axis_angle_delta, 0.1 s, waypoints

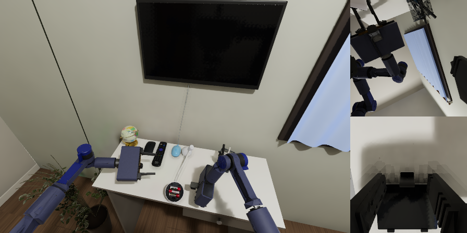R 444 -121 21, 8 24 -97, 95 -31 1, 34. L 526 84 154, 3 -99 -10, 93 -1 38, 80. Base. Camera 40 -3 783, 80 -2 -60, -2 -100 1

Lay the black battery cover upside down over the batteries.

right position: 0.0 0.0 -0.5; rotation: 0.37 -0.62 -0.69 0.7; gripper: 3.2
left position: -0.1 0.0 -0.1; rotation: 0.81 -0.51 0.29 0.2
base: 0.0 0.0 0.0
